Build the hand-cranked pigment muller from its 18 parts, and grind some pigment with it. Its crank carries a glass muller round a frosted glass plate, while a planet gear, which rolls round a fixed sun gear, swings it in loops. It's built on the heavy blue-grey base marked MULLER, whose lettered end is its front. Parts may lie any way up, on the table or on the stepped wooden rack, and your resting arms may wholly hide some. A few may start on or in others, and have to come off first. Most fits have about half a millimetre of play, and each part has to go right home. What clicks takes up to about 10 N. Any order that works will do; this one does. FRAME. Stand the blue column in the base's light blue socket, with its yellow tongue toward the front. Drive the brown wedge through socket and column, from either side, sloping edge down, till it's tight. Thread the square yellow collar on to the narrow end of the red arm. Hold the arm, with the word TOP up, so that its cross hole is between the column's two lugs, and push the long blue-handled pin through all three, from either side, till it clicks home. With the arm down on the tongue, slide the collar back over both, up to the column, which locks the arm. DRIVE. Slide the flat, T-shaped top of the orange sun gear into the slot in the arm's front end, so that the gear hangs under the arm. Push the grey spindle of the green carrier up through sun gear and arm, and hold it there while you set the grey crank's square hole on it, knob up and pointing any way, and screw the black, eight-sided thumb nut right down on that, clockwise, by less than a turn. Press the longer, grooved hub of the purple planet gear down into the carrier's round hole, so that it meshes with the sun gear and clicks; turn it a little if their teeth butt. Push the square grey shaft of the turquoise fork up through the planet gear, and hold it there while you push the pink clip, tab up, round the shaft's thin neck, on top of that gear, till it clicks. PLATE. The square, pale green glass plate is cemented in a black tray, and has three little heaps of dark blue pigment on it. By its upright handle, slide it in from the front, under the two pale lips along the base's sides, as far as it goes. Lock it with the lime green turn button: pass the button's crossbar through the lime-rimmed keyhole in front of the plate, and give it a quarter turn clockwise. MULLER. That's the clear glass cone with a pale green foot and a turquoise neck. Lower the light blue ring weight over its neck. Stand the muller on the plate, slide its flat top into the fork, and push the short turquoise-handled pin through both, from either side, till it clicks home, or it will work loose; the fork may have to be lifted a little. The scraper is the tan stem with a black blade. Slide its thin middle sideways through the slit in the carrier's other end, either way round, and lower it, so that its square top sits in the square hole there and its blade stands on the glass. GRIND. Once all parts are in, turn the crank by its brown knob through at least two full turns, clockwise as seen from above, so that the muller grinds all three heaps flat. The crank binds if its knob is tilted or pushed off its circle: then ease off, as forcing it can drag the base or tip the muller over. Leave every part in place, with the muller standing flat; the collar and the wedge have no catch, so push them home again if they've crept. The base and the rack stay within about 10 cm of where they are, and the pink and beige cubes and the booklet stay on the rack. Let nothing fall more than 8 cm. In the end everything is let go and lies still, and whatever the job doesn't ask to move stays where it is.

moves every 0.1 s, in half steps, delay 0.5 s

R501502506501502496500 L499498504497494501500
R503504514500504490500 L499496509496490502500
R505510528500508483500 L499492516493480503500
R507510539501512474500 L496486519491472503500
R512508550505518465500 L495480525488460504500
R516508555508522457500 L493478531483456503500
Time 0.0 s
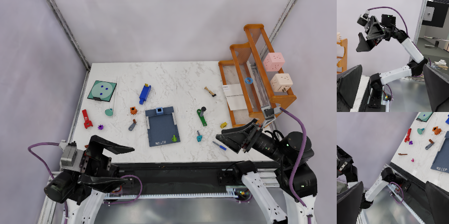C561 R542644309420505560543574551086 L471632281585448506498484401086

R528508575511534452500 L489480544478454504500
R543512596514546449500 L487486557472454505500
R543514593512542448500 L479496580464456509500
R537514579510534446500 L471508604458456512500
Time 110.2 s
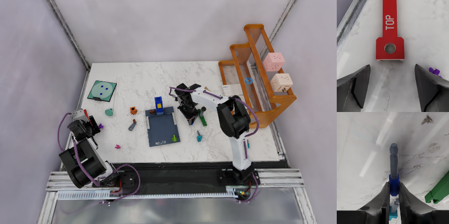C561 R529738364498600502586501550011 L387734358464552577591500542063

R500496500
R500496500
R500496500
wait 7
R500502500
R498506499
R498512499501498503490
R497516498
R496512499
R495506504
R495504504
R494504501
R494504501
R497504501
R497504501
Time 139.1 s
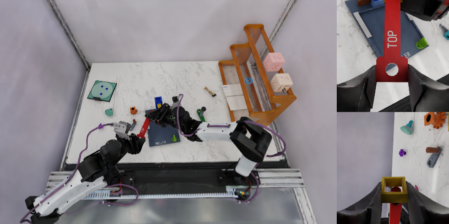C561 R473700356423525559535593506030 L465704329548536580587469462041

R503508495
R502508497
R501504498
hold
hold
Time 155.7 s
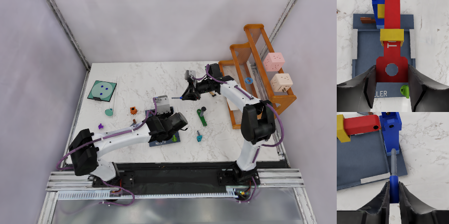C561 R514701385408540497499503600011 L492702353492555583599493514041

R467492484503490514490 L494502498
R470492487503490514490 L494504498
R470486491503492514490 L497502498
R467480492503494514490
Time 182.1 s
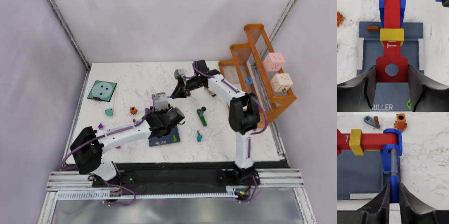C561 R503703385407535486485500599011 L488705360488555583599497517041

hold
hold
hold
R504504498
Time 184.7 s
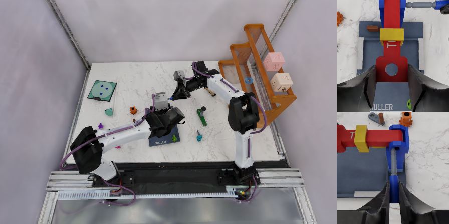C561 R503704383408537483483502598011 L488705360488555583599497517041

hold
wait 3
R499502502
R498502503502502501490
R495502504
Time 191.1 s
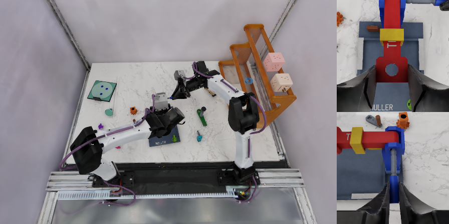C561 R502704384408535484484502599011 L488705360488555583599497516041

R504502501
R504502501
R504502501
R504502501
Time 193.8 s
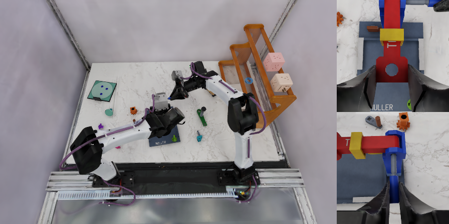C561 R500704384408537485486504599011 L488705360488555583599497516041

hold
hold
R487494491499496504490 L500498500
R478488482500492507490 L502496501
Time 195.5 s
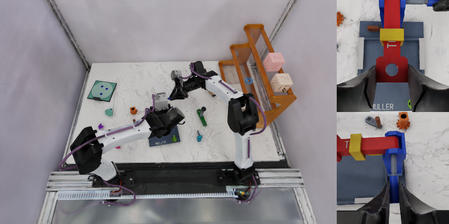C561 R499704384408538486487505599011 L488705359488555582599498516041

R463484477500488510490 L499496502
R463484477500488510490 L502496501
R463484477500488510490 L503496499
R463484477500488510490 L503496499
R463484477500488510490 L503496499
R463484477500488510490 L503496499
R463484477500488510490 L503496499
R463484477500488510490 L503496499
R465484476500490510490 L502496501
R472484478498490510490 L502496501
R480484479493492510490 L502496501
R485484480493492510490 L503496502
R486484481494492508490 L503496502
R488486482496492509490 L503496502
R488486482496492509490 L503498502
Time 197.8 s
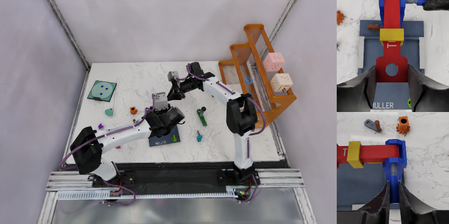C561 R496704383408537486486503599011 L488705359488556582599498517041

R493484483495492507490
R493486483495492507490
R489488485495492507490
R484492489497494505490
R480496491498496503490
R476498493
R476498493
R476498493
R476498493
R476498493502494504490
R477498494502494504490
R476498493502494504490
R476498493502494504490
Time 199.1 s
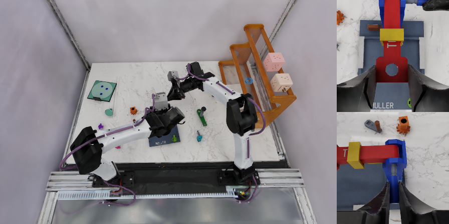C561 R496704383408537486487504599011 L488705359488556582599498517041

R476498493502494504490
R479490488504490512490
R481482485506486519490
R476472486510482524490
R469458486516482526490
R471466489515484520490
R472476495516486516490
R479490492508490510490
R480506491504492505490
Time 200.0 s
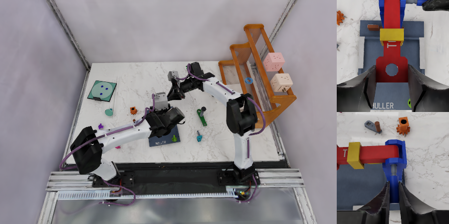C561 R495704383408535486486503599011 L488705359487556582599498517041

R480514476495490504490
R481520465489488502490
R481520465489488502490
R476508457487484505490
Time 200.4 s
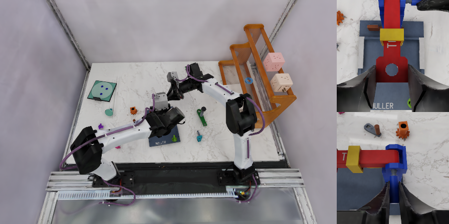C561 R494704383407534486485500599011 L488705359487556582599498517041

R475496448484480509490
R478492455486482510490
R479490461490484510490
R480488466493484510490
R479486471496484512490
R481486472495486511490
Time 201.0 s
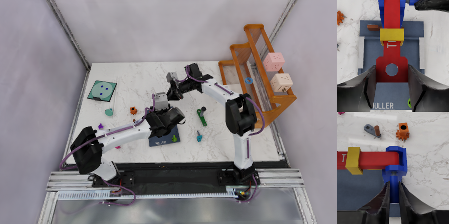C561 R493704383407534485484499599011 L488705359487556582599498517041

R481486472495486511490
R481484472495486511490
R481486472495486511490
R481484472495486511490
R481486472495486511490
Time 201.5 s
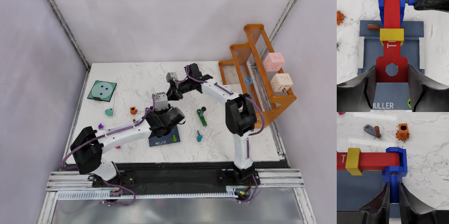C561 R493704383407534485484499599011 L488705359487556582599498517041

R481486472495486511490
R481484472495486511490
R481486472495486511490
R483486471495486511490
R476484468496484512490
R469480464496482512490
R464478460498480513490
R459476457500478514490
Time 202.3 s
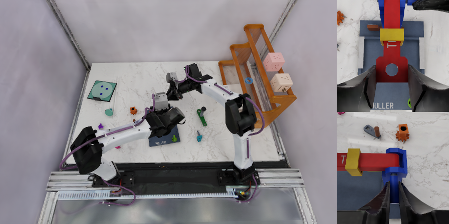C561 R492704383407533485484498599011 L488705359487556582599498517041

R458474456499478516490
R454472454500476517490
R453472453500476517490
R448470449502474518490
R442468447502472518490
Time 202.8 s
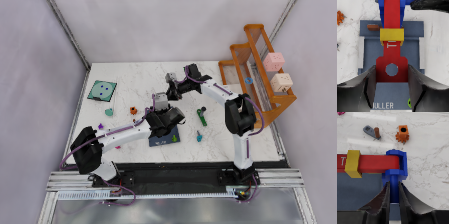C561 R492704382407533485483497599011 L488705359487556582599498517041

R440468446504472519490
R440468446504472519490
R440468446504472519490
R442468447504472519490
R442468447504472519490
R442468447504472519490
R442468447504472519490
R442468447504472519490
R442468447504472519490
R453474455503476517490 L498500496499500502490
R463480465501482513490 L493504493497500505490
R463480465501480513490 L492504494
R471484472502484511490 L492504494
R477488477502488508490 L491504496
R483492483500490507490 L492504494
R483492483500490507490 L492504494
R486494485501490506490 L492504494
R491496489501492506490 L492504494
R496498492501494503490 L491504496
R498500496501496503490 L492504494
R503502499500498500490 L492504494
L493504495
R503504499500498500514 L493504495498500503514
R503504499500498500514 L493504495498500503514
R503502499500498500513 L493504495498500503513
R513510514 L495504497
R514512515501504496500 L497502498
R514510515501504496500
R513510514501504496500
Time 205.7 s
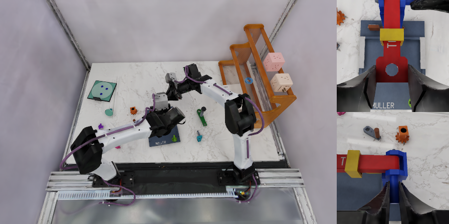C561 R490703380407531482480497598023 L488705359487556582599499517052

R513510514501506496500
R511510512501506496500
R510510514501506496500
R508510513501504496500
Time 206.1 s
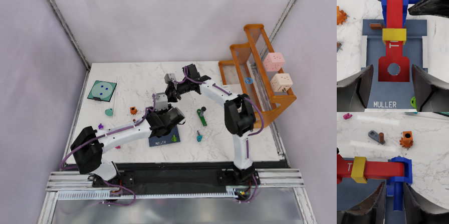C561 R490703380407531482480497598024 L487706359486557581599501517054

R508510510
R506510509
R506512509
R504512508
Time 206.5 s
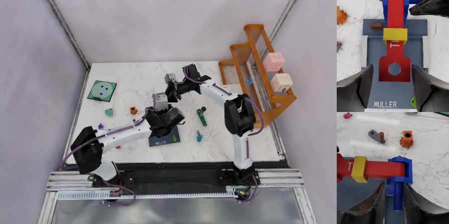C561 R490703380407531481479497598024 L487706359486557581599501517054

R503510509
R502510508
R500508507
R501504506
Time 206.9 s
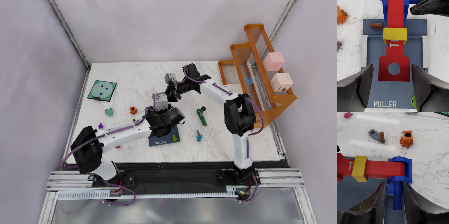C561 R490703380407531481479497598024 L487706359486557581599501517054

R499498504
R499496504
R499496502
R499496502
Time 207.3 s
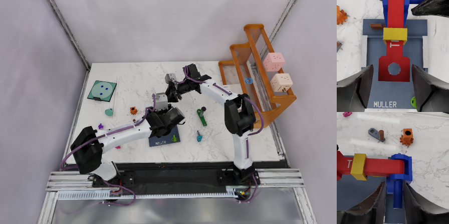C561 R491705381407532482480498598024 L487706359486557581599500517054

R499496502
R499496502
R499496502
R499496502
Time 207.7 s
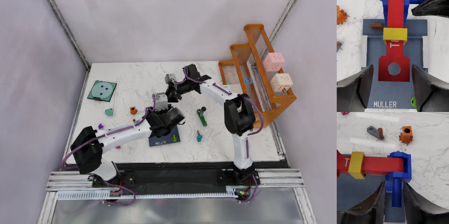C561 R491705381407533483481498598024 L487706359486557581599500517054

hold
R499496502
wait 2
R504482501 L499488497
R509468501 L500474493
R515450513497506501540 L503462499504502501500
R521442522493512500540 L502450508510504500500
R524448543484520499540 L500460517513506499500
R525456559476528496524 L497470525516506501500
R521474554475528495518 L499476526516506499500
R525500552471526492508 L497486518512504501500
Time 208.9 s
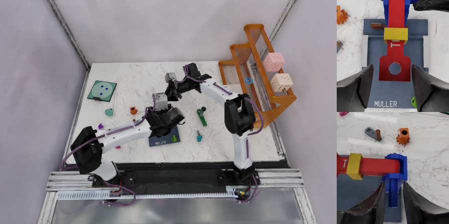C561 R491702383407532484481495598036 L487704359486557581599501517054

R526522543467522492500 L493494510508502503500
R528522541469520493500 L491492506506500502500
R526518530473516493500 L491494503
R522514520477512494500 L489496502
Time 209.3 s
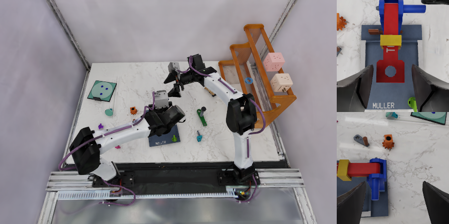C561 R494690393405530494492493599085 L489701361489553584599498514054

R517512514479510495500 L489496502
R514512512481508496500 L490496500
R513518509479508495500 L493494503
R513518509482508495500 L496496502
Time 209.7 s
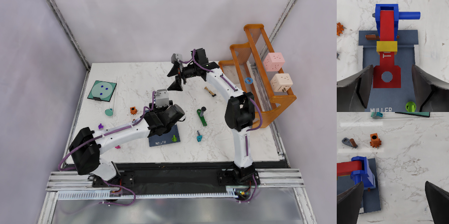C561 R498691401405531501501502600085 L490700362490552585599498513054

R512518508482508495500
R512516508482508495500
R512514508483508496500
R509516504483506496500
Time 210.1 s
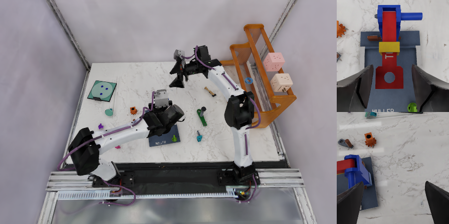C561 R500690405405531503505505600085 L488700362489550586599499513054

R507518497483504496500
R503518495485504497500
R500520493485502497500
R500518493488502496500
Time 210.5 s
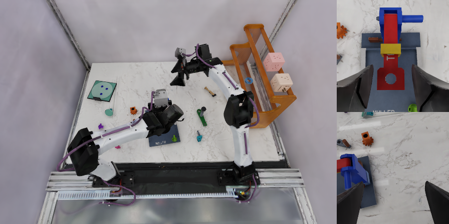C561 R502689407405532505507506600085 L488700362489550586599499513054

R500518493488502496500
R502516494490502498500
R501512496491502499500
R499508497
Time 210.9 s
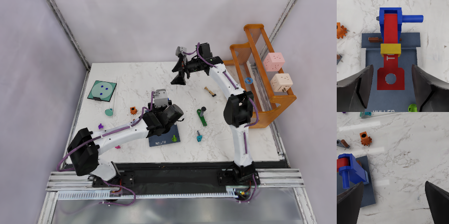C561 R502689408405532505508508599085 L488700362489550586599499513054

R499508497
R499508497
R499508497
R499506497
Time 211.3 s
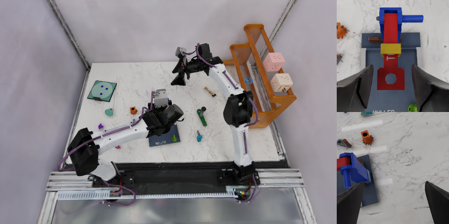C561 R503691407406533505509512599085 L488700362489550586599499513054

R499506497
hold
hold
R499496502
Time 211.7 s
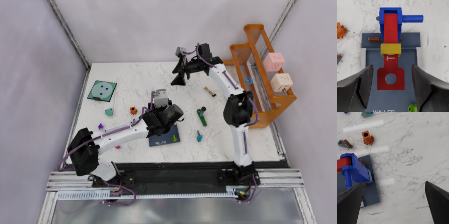C561 R503691407406533505510513599085 L488700362489550586599499513054

R499492502
R499492502
R499494502
R499494502
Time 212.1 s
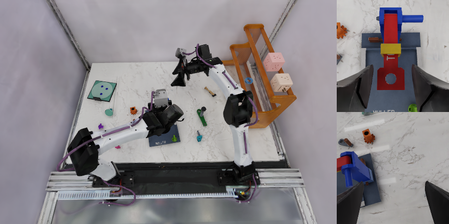C561 R503692407406534504510515598085 L488700362489550586599499513054

R499494502
R499494502
R500494500
R500494500
R500494500 L500506507
R500494500 L497512515499502502500
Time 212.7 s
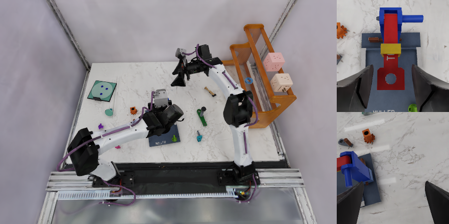C561 R503692407406534504510514598085 L488700362489550586599499513054

R500496500 L496516524
R500496500 L501518527
R500496500 L507516525
R500496500 L511516522
R500496500 L513516516
R500496500 L511516515
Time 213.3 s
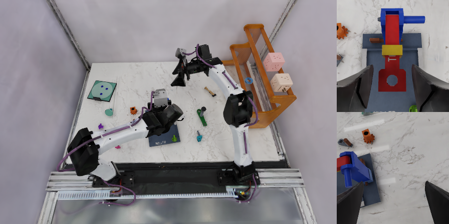C561 R503692407406534504510514599085 L486700364488550586599500514054

R500496500 L513516516
R500496500 L510518517
R500496500 L510514514
R500496500 L510512510
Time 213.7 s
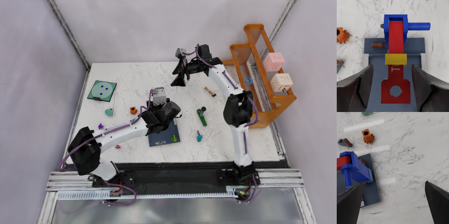C561 R503692407406534504510514599085 L485702367487549586599500515054

L513508506
R500496500 L512508504
R500496500 L510510502
L509508504
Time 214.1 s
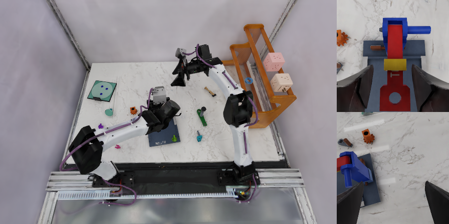C561 R503692407406534504510514599085 L485703369487549586599500514054

R500496500 L508508503
L506506502
L504502501
hold
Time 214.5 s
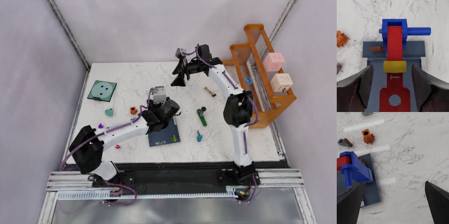C561 R503692407406534504510514599085 L486703369488549586599500514054

hold
hold
hold
hold
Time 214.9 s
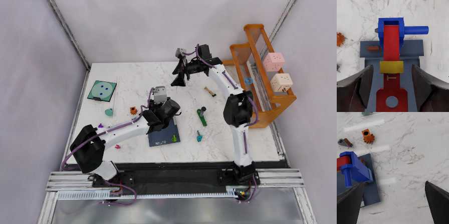C561 R503692407406534504510514599085 L487704369489550586599499513054

hold
L500500500502500501460
L500500500502500501460
L500500500502500501460
L498500499502498501470
L497500501502498501470
L497500501500498500470
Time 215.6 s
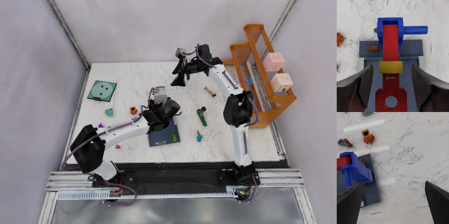C561 R503692407406534504510514599085 L487704369490550586599499513042

hold
hold
hold
hold
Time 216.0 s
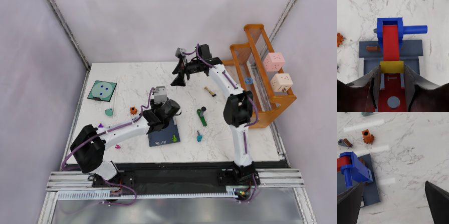C561 R503692407406534504510514599085 L487704370490550586599499513030

L498500506
L496498512
L498498510
L499498516
L499498519
L499498516
L499498519
L498500520
L500500517
L499500519
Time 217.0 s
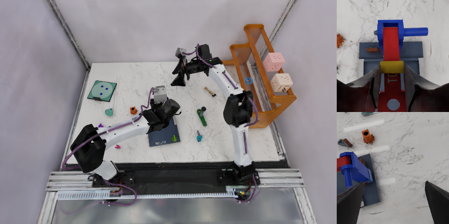C561 R503692407406534504510514599085 L487704371489549586599499514030

L502500518496504502490
L501500516494504501490
L502500518494504501490
L502500518496506499490
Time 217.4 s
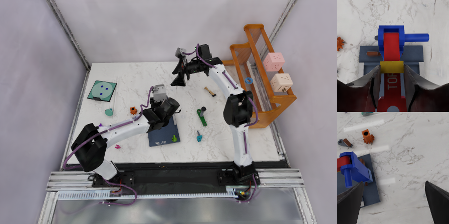C561 R503692407406534504510514599085 L486704373488548587599498515030

L503500517496506499490
L504500512496506499490
L505500506494504501490
L504500505496504499490
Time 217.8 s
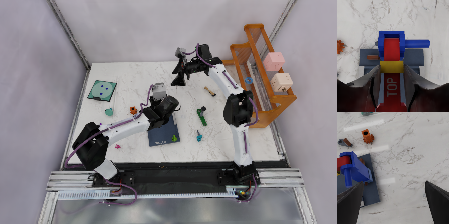C561 R503692407406534504510514599085 L486704375488548587599499515030

L505500503496504499490
L503500502496504499490
L503500502
L504500501
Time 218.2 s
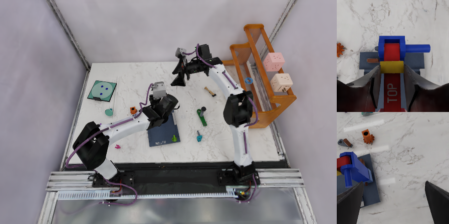C561 R503692407406534504510514599085 L486704376488548587599499514030

hold
hold
hold
hold
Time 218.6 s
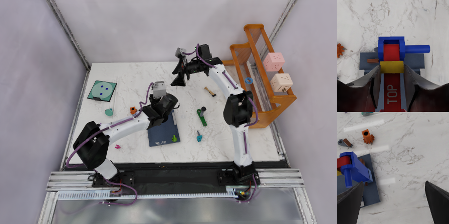C561 R503692407406534504510514599085 L486704377489550586599500513030

hold
hold
hold
L501496503
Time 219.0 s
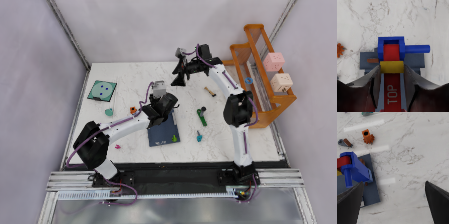C561 R503692407406534504510514599085 L486704377489550586599500513030

L501494506503498499490
L500492507
L499490509505496496490
L498486510507496497490
L495484514508494496490
L494482515511494495490
L493480517511492495490
L493480517511494495490
L493480517511494495490
L493480517511494495490
L494480515511492495490
L494480515511492495490
L493480517511492495490
L493480517511494495490
L493480517511494495490
L496484512508494496490
L497488508507496497490
L498492503504498498490
L498494499503500499490
L501498496500500500490
L501498496500500500514
L501498496500500500514
L501498496500500500514
L498494496
L497490498
L496490499
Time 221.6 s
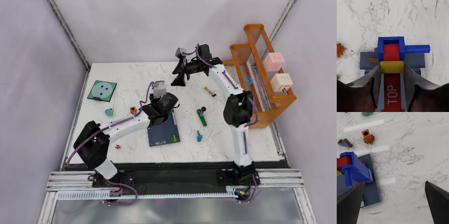C561 R503692407406534504510514599085 L486704377489551585599500513030

L496490499
L496490499
L496490499
L496490499
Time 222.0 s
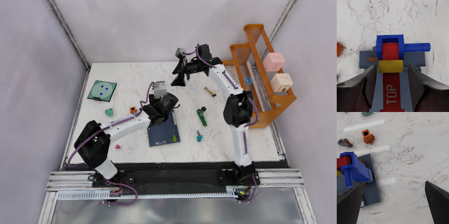C561 R503692407406534504510514599085 L486705377489552585599501512044

L496490499
L496490499
L496492499
L496498502
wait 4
